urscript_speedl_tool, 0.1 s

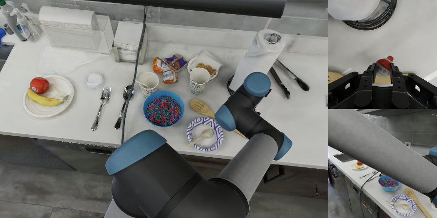R 318 871 438, 13 98 16, 77 0 -64, 24. Camera 950, 0 89 46, 100 0 0

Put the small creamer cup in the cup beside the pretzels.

speedl(in_tool([-0.007, -0.019, -0.049, 0.00, 0.00, 0.00]), a=5)
rq_move(254)
